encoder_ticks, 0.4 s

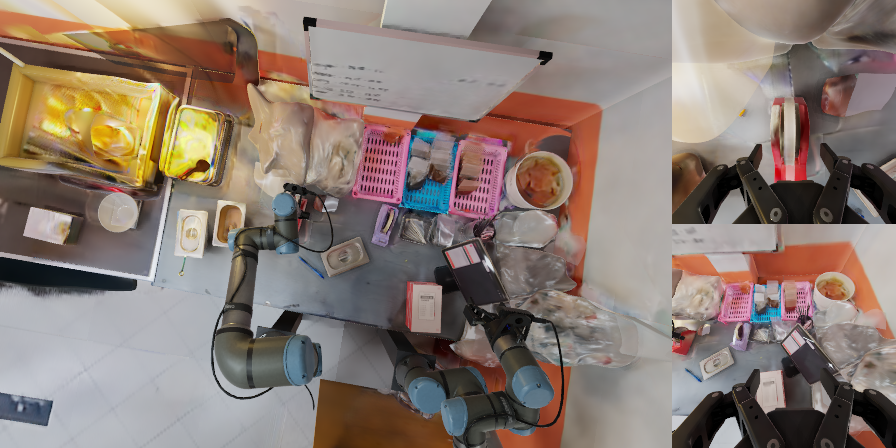R joints -73 -54 -111 -78 84 15, 371 -350 421, 48 2 -88, 0 -100 -2, 88. L joints -76 -108 -109 -54 91 19, 557 291 68, 0 -1 -100, -10 -99 1, 87. Camera 469 109 1449, 5 1 -100, 16 -99 0
1216,1437,781,1159,3004,2220,88,1180,816,810,1434,3085,2267,87

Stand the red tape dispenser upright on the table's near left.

1216,1437,781,1159,3004,2220,88,1180,807,802,1450,3085,2267,48
